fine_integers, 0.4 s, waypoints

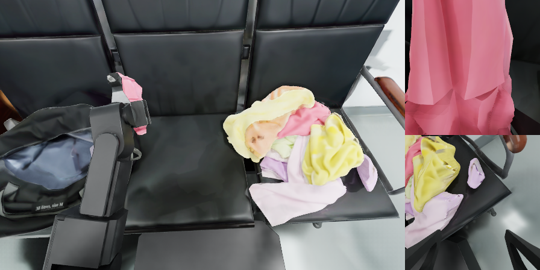R 218 -503 234, 65 -20 -73, -48 -85 -20, 82. L 551 230 260, 64 9 -76, 20 -98 5, 62. Base. Camera 219 24 695, 51 0 -86, 0 -100 0
21840,-50267,23416,-27933,8570,-11487,8226,55107,22980,25971,-29116,-3154,-10764,6159,0,0,0

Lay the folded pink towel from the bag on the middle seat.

21841,-50255,23409,-27937,8564,-11468,8358,56606,15021,17369,-30524,-1622,-7480,2265,-23,5,-1
